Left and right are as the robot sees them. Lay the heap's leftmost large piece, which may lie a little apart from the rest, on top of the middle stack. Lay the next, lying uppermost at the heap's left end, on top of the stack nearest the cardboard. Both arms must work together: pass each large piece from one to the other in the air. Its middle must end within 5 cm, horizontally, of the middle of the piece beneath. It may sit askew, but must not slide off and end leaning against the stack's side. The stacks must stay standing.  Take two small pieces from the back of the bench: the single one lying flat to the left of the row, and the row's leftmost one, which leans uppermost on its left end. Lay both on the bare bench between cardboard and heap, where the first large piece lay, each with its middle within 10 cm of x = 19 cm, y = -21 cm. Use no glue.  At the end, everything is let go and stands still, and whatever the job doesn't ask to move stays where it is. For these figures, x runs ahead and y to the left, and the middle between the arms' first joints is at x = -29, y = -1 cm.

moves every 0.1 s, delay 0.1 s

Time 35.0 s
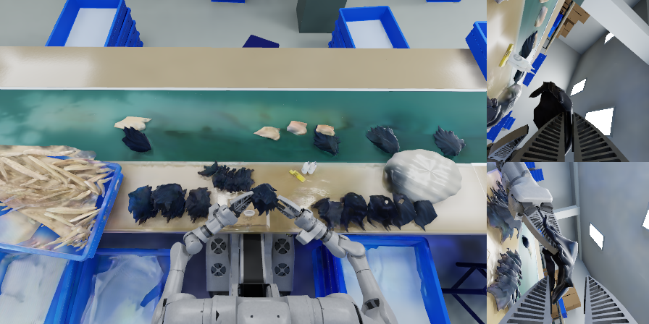C564 R537797347421482558528405509049e608783225 L511795354579478557453418533009e418788234

R491498506
R492498505499500501500
R493498504
R494499503
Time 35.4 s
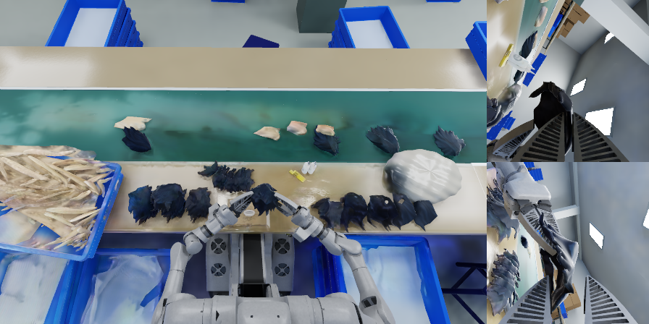C564 R533796350421482558529405510049e606785227 L511795354579478557453418533009e418788234

R495499503
R495499503
R496499502
R497499501
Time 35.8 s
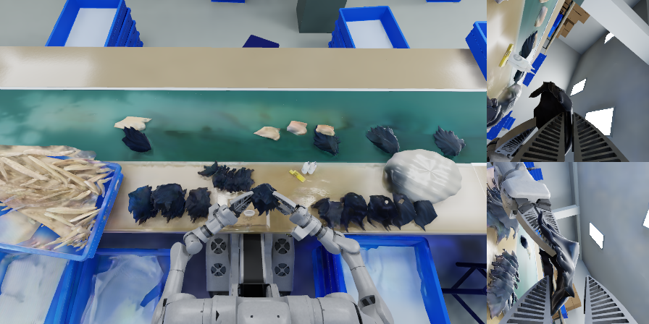C564 R532795351421482558529405510049e606785228 L511795354579478557453418533009e418788234

R497499501
R497500501500500501460
R498500500500500501460
R499501500500500500471
